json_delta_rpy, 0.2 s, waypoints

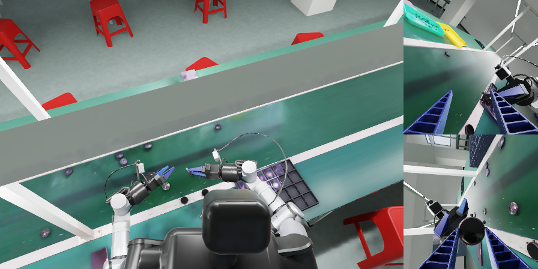R 442 101 186, 22 96 -18, 7 -20 -98, 42. L 454 203 204, 73 -68 -7, -45 -56 70, 61. Camera -83 49 1292, 56 0 -83, -1 -100 0

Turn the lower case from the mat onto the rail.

{"right": {"position": {"x": -13.9, "y": -4.5, "z": -23.2}, "rotation": {"roll": -5.8, "pitch": -7.4, "yaw": 4.4}, "grip": 0.29}, "left": {"position": {"x": -3.9, "y": 8.2, "z": -27.0}, "rotation": {"roll": 5.7, "pitch": 4.8, "yaw": 3.2}, "grip": 0.60}}
